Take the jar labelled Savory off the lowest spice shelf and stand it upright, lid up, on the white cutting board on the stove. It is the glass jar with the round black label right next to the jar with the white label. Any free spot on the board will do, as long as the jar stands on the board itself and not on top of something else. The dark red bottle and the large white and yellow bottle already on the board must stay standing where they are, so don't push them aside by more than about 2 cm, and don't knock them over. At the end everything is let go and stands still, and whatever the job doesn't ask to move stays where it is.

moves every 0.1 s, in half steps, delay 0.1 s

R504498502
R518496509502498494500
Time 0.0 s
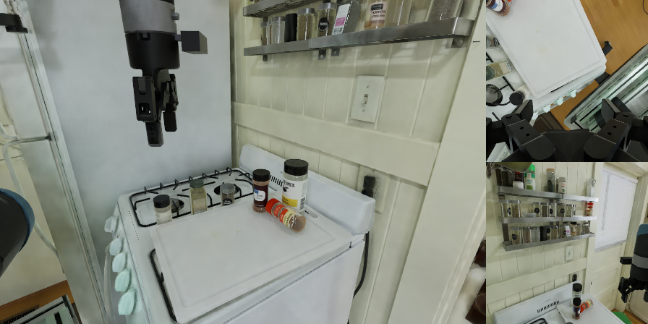C521 R465530353499600501503501400085

R539490520504494488500
R561484532505492482500
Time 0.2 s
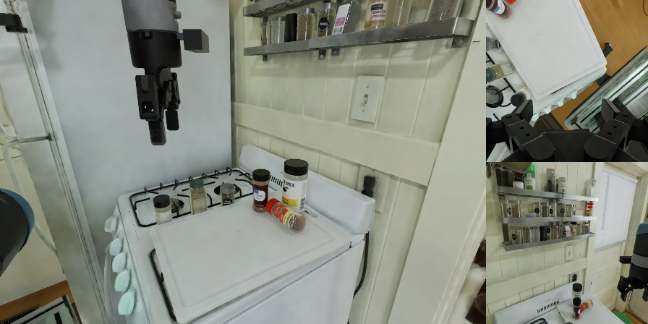C521 R467529354502600502503502400085

R580480543507488478500
R594474552509486472500
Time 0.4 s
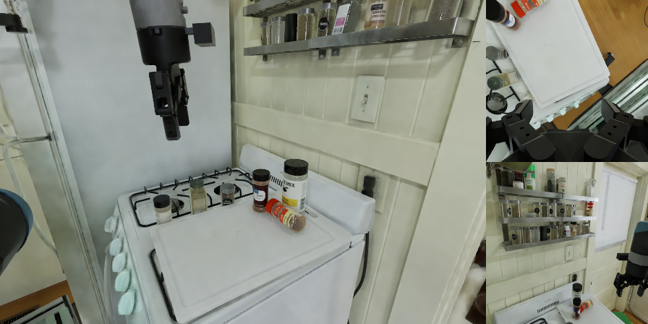C521 R475527358510599505507504400085

R607466562509484466500
R615458571511484464500
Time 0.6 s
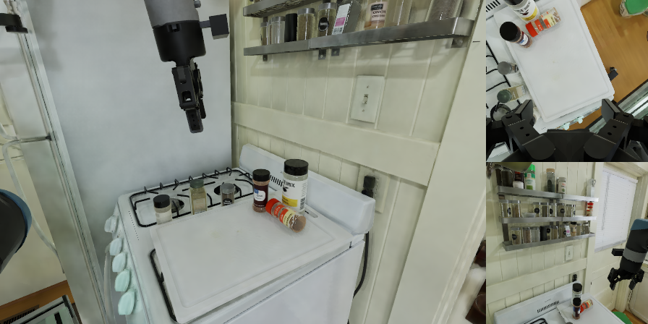C521 R482525362517598507511506401085

R619452579510484460500
R620446585512482457500
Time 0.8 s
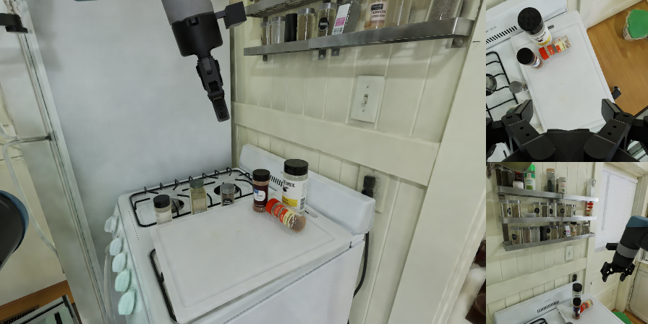C521 R493521369528595512517507402085

R618440589512482455500
R614436593512480453500
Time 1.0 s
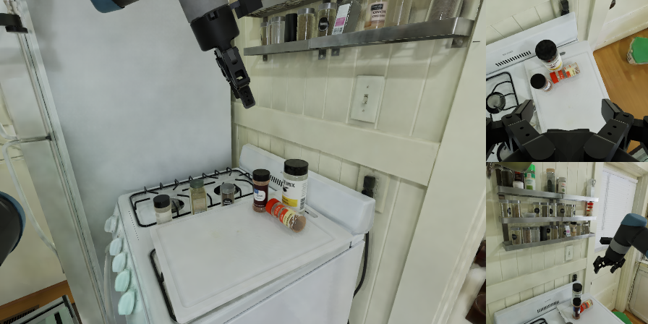C521 R507514379544588519525509404085

R606434596512482453500
R596434596512482453500
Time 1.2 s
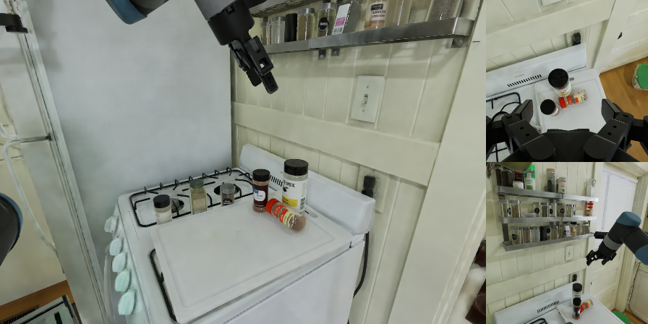C521 R517508387555579526532508406085

R586432593514484453500
R574434589512486455500
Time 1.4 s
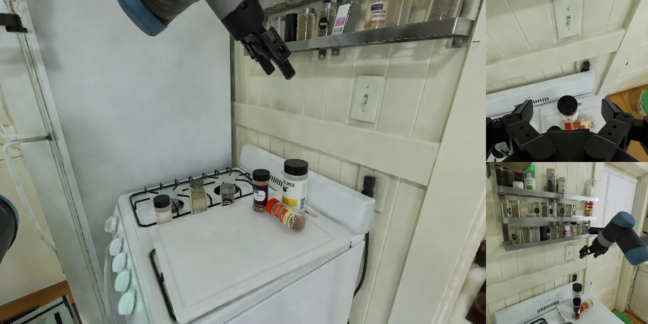C521 R525501396565569532538507408085

R561438584512488457500
R549444576510488462500
